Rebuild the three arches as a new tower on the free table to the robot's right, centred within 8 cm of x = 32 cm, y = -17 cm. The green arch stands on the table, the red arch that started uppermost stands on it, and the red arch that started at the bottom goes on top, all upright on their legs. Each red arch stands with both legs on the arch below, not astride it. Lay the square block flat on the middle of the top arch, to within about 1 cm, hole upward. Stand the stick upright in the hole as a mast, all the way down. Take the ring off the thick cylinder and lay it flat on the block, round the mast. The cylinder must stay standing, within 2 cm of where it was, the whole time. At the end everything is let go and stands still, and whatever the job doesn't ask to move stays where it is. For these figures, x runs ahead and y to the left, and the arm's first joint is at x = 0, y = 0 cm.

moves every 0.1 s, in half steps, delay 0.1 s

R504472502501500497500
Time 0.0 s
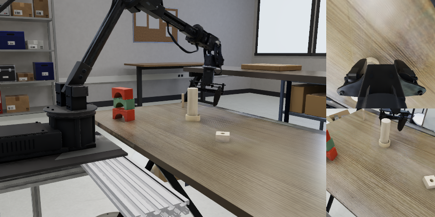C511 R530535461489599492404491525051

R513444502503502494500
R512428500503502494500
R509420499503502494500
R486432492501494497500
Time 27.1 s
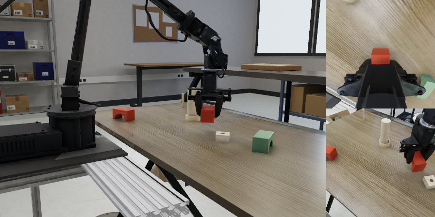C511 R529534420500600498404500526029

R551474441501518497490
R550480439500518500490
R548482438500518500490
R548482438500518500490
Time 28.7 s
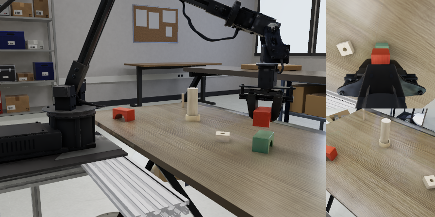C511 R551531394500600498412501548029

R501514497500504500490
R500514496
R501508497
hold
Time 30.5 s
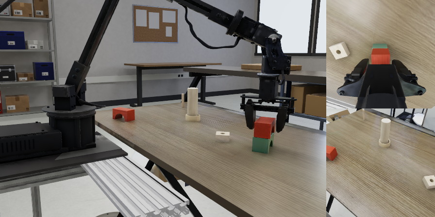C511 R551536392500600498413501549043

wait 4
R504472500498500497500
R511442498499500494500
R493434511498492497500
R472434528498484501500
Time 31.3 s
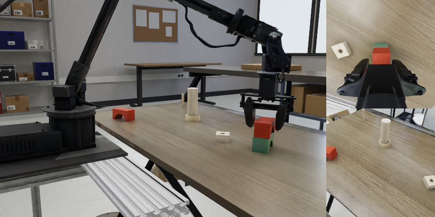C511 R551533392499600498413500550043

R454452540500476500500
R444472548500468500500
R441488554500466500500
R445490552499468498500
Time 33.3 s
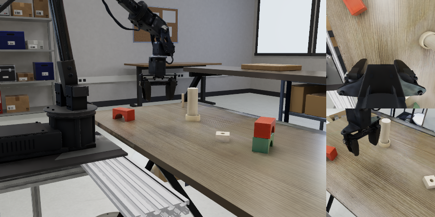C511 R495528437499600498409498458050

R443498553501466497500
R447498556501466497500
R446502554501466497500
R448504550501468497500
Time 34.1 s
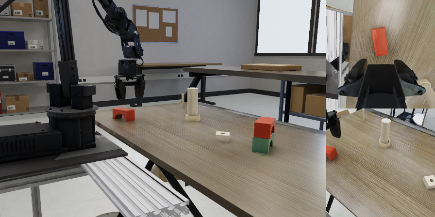C511 R476530451501600498429499430050

R476508523502486499500
R484504516502492499500
R491508512499494498500
R495510507
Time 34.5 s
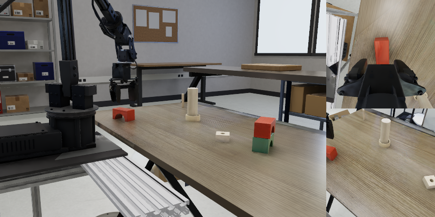C511 R472532454501600498434499425050

R496512505500496500500
R495512503
R495514503500494500500
R495514503499494498500
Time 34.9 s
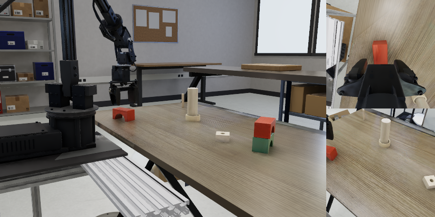C511 R472534456501600499434500425050

R494508501
R496504500
hold
hold
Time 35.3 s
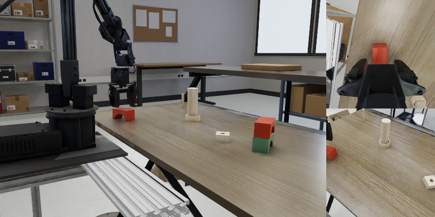C511 R471535456501600499435500424050

hold
hold
R499512498
R499520498
R500518496
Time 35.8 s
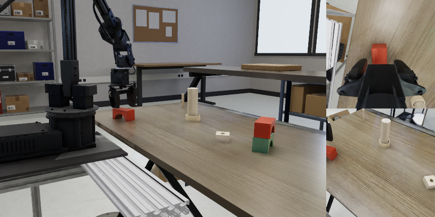C511 R471536456502600499436501423050

R501514497500498500491
R500514500500498500491
R500516500500500500495
R499516498
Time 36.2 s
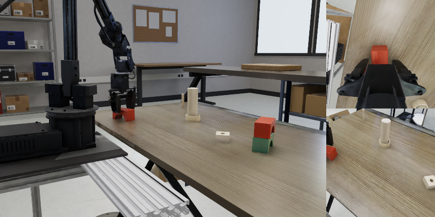C511 R471540456502600500436501423042

R500510496
R500508500
R500510500
R500508500498498501476
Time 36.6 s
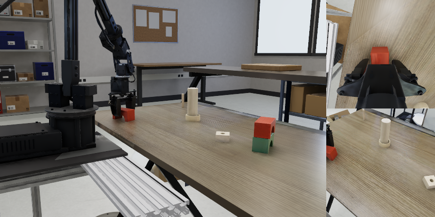C511 R471542456502600499436501423042

R501504497498498501476
R501500497500500500486
R502500499500500500489
R500500500500500500489
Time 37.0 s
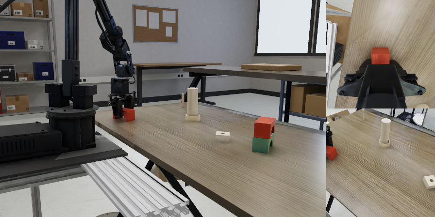C511 R471542456502600499436501423029

R500500500500500500489
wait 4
R510470501503502498490
R517444502505504497490
R530444480502514499490
R543454462500520500490
R552466454500528500490
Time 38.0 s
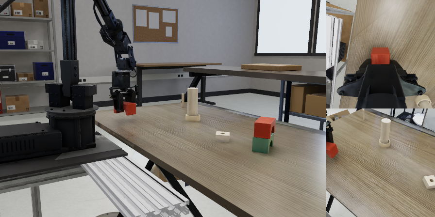C511 R473537453502600497433499426029

R554472453503530501490
R560474456504530500490
R563474457503532498490
R560478456502532499490
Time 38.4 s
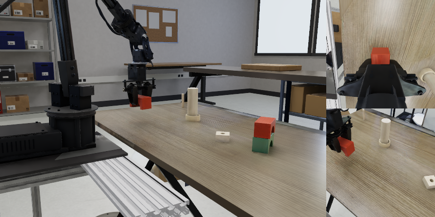C511 R485532445502600499420501440029

R558478453502530499490
R560482452500530500490
R561482454500530500490
R560482452500530500490
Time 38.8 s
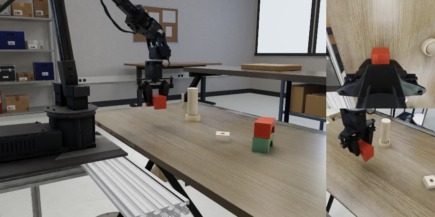C511 R496530436501600497410500457029

R560482452500532500490
R562482451502532499490
R559484450503530501490
R558484448501532502490
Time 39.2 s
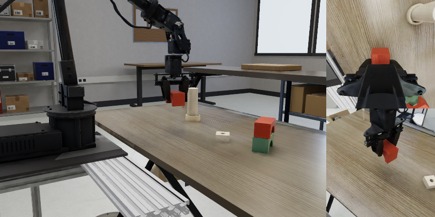C511 R508526427502600498403502475029

R559484450501534502490
R559484450500532500490
R559484450500530500490
R557486451501530502490
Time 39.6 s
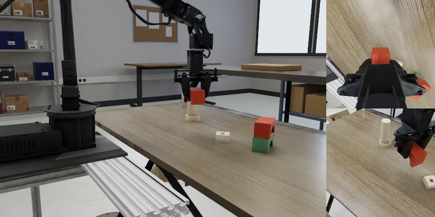C511 R522523417502600497400502497029

R557486451503532501490
R558486448502532499490
R558486448500532500490
R556486449501532502490
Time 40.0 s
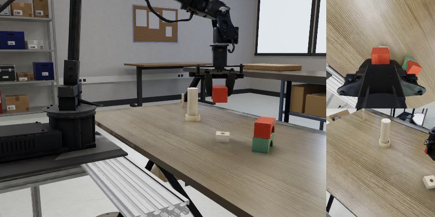C511 R533521407502600497401502517029

R556486449501530502490
R555490448501532502490
R552492450501530502490
R532496468501520502490
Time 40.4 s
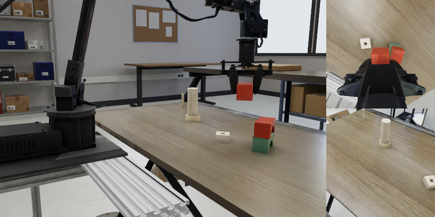C511 R544519399501600497406502534029

R525506474502516499490
R526512476502516499490
R526514476501516502490
R521510481502512499490
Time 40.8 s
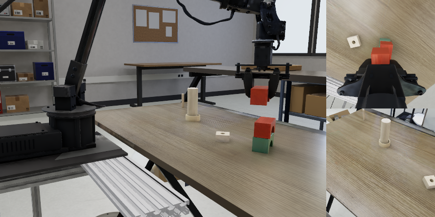C511 R549521394500600497410502544029

R509514492503506501490
R503514498
R502512499
R500512500
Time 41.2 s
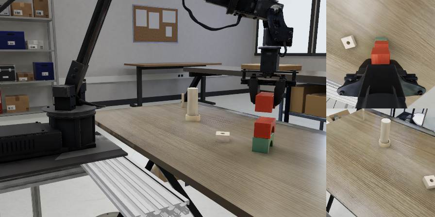C511 R551523392499600497411500546029

R500512500
R500514500
R500512500501504502490
R500506500
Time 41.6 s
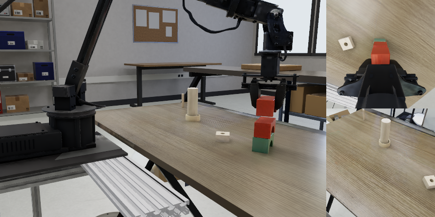C511 R551525392500600497412501547029

hold
hold
hold
R498504501
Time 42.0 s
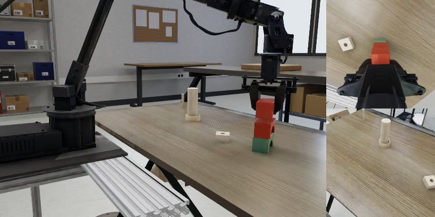C511 R551526392499600497412500547029

R498510504502504499490
R499512503
R500510500
R500506500500500500515
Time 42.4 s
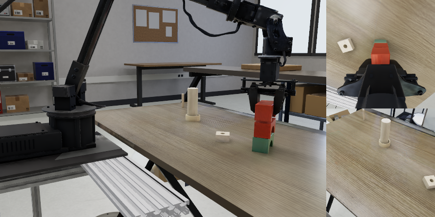C511 R551527392499600498413501549029

R498504501500500500515
R500502500500500500511
hold
hold
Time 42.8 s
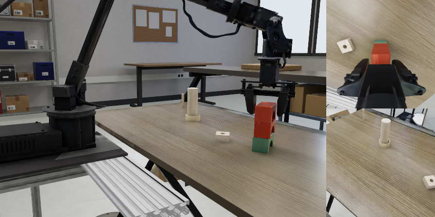C511 R551528392499600498413500549043

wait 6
R506470499498500497500
R511442498498500492500
R493432511498494497500
R476432523499488503500
R458446536500480500500
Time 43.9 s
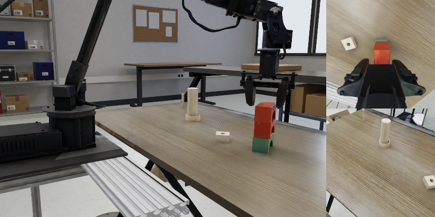C511 R549523393498600498413499549043

R450464545501474497500
R443484549499470498507
R443502549500470500507
R453522543502476499505
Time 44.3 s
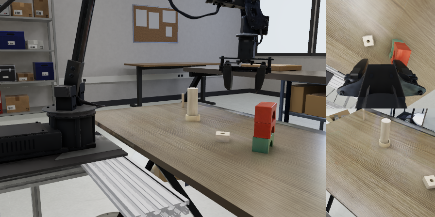C511 R539518400497600498407498535047

R463536535502482499500
R476552523500486500500
R487552514500490500500
R493538508500494500500
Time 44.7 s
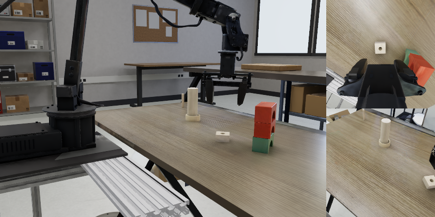C511 R533526405498600498403499526050

R499534505
R500534504
R499532503
R498526504
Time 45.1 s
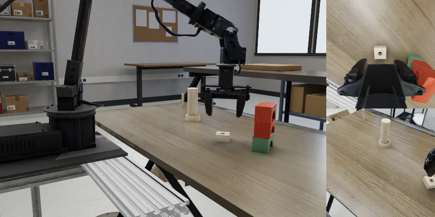C511 R533532406499600498403500525050

R498522504502496499500
R500514504
R499512503
R499516503
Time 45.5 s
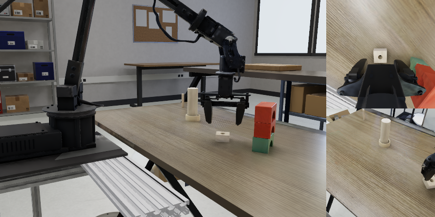C511 R533536406500600498403500525050

R499516503
R499516503
R499510503
R499506503
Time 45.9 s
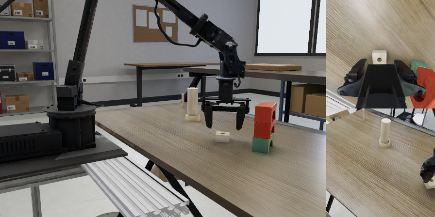C511 R533539406500600498403500524050

hold
hold
hold
hold
R498508504
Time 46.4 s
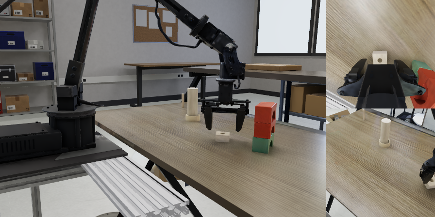C511 R533539406499600498403500524050

R499514505499496498500
R496512505
R498512504500498500491
R500514500500500500491
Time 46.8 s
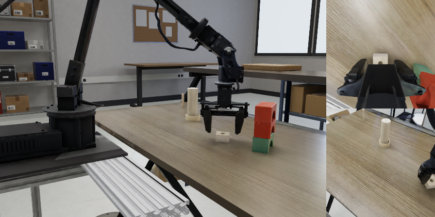C511 R533541407501600498403501523048

R497516499498500501495
R497510499
R498508501
R500508500
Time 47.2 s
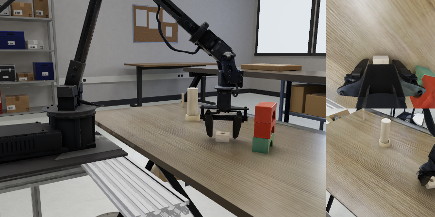C511 R533543407500600498403501523042

R500506500500500500475
R499502498500500500475
R499500498500500500486
R499500498500498500490
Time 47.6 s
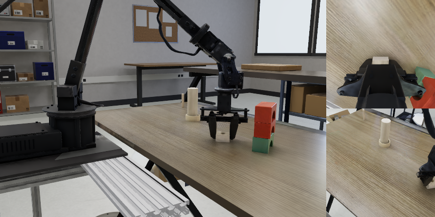C511 R533544407500600498403501523028

R499500498500500500490
R499502498498500501490
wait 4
R507472500500500496490
R518444499499502491490
R518424495499504491490
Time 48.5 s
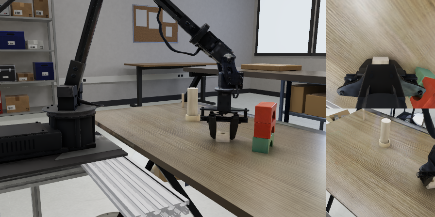C511 R533544407500600498403500522028

R515414489500506493490
R522412485500508493490
R525414483499508494490
R532426475498512497490
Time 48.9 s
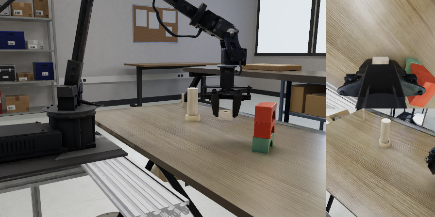C511 R535530407500600499403501523028

R538434466499518498490
R545444458500522500490
R549452453500524500490
R545472454499524503490
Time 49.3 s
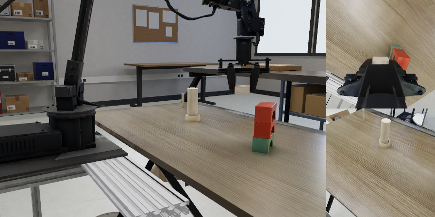C511 R543517401502600498406502534028

R537482460499522503490
R528488465499518503490
R518504478500512500490
R509514488500508500490
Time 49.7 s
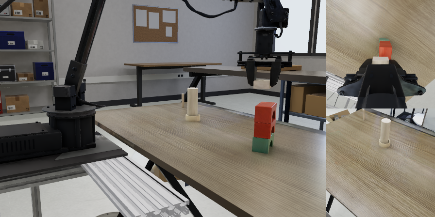C511 R550515395500600498411500545028

R503516494
R504514495
R504510495
R501512495
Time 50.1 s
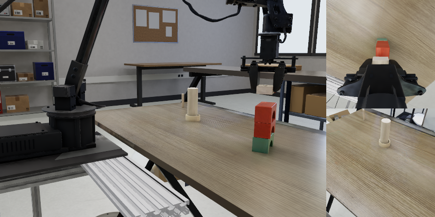C511 R551517394499600498412500547028

R501514495500504500490
R502510496
R502504496
R502500496
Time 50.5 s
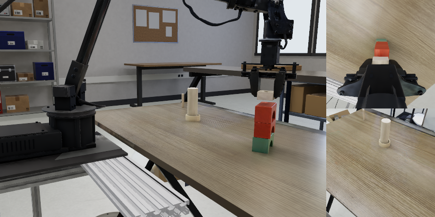C511 R551520394499600498412500547028

R502498496
R502498496
R501498497
R502496496
R501498497
R501496497
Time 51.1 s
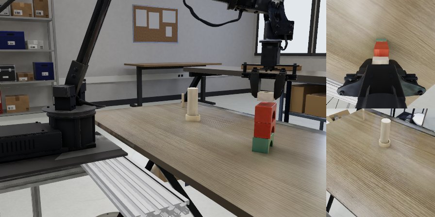C511 R551520393499600498412500548028

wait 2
R500504500
R499510498
R499512498
R497512499
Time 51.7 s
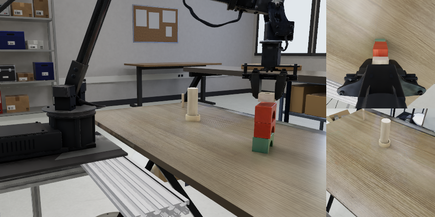C511 R551521393500600498412501548028

R497508499501502502516
R499506498500502500516
R497504499500500500511
R498504501
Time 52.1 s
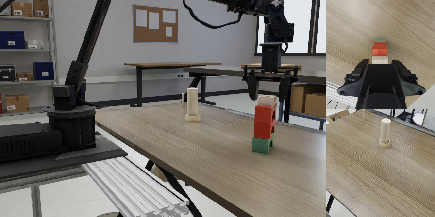C511 R551522393500600498413501549042

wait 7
R503472501501500497500
R506442503500500493500
R494442526501500497500
R480452550501498502500
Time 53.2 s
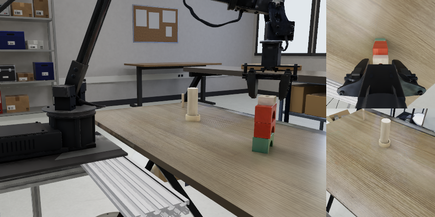C511 R551519393499600498413500550042

R474466568502498499500
R476478578501498495500
R474488579504498495487
R473494578504498495487
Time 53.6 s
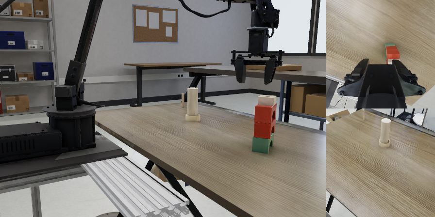C511 R547514403499600499414500552040

R474496579504498495493
R474494579504498495500
R474496579
R473496578
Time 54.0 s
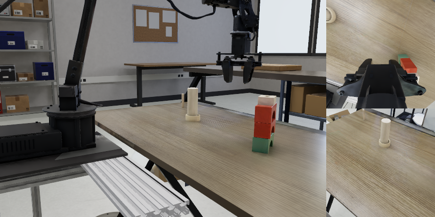C511 R542515417500600500415500553030

R472496580504498495500
R473496578504498495500
R474500575
R474504575503498498500
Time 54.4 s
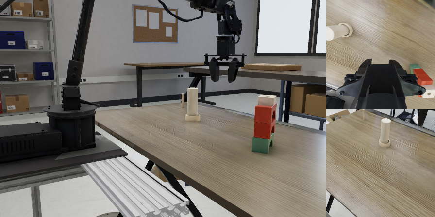C511 R537516431502600502416501554030

R475500577505498497500
R477496580504498495500
R475496581504498495500
R474498579504498495500
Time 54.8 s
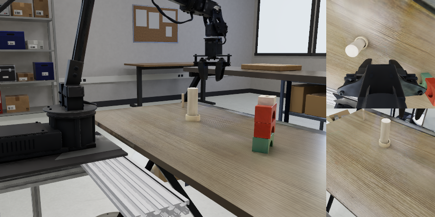C511 R532516445503600504416501555030

R476500578
R474500579504498495500
R474500579505498497500
R474500579
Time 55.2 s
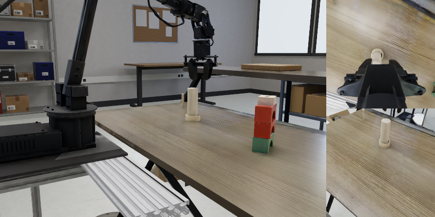C511 R527517459504600506417500556030

R473500578
R467504574
R469504575501498497500
R470502577
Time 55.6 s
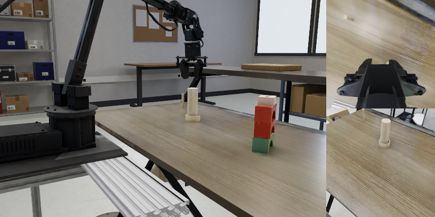C511 R522517473506599508418500557030

R472502576503498498500
R471506574502500499500
R473512573
R477518573501498497500
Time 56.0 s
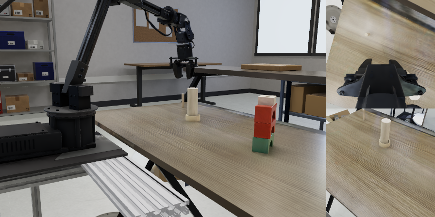C511 R518518488508599511419500558030

R485512546
R494520533
R503522533
R504528535
